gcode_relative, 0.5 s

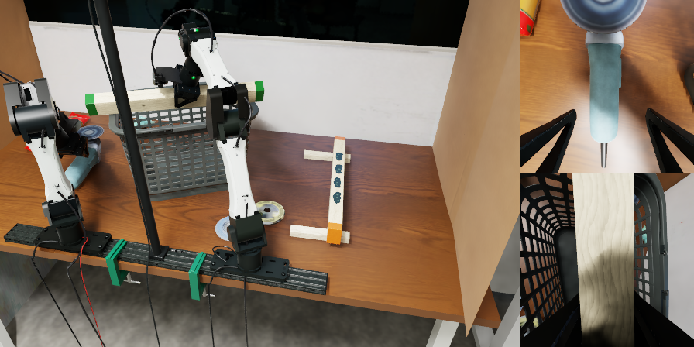R 359 42 307, 23 50 -84, 84 33 42, 39. L 300 402 106, 47 3 -88, 10 -99 2, 85. Camera -777 -413 853, 81 14 -56, 18 -98 1

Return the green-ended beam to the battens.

T1 G91 G1 X1.8 Y1.0 Z0.4 A-0.2 B0.5 C-0.1 S0.0
T2 G91 G1 X0.0 Y0.0 Z0.0 A0.0 B0.0 C0.0 S85.5
